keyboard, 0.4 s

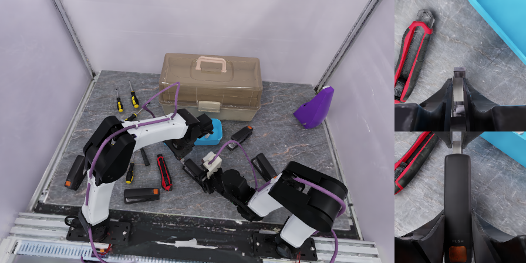R 20 806 344, -68 32 65, 69 0 72, 29. L -62 798 421, -34 90 27, 70 5 72, 11. Camera 854, 1 83 55, 100 -1 0

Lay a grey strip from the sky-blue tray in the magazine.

R> x29 L> x11
